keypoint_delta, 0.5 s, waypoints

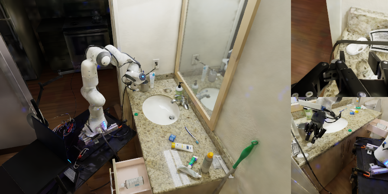R -150 1124 1549, -36 68 64, 88 2 47, 44. Camera 1211, 0 64 77, 100 0 0

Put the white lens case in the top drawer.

R485523500492494499479491503
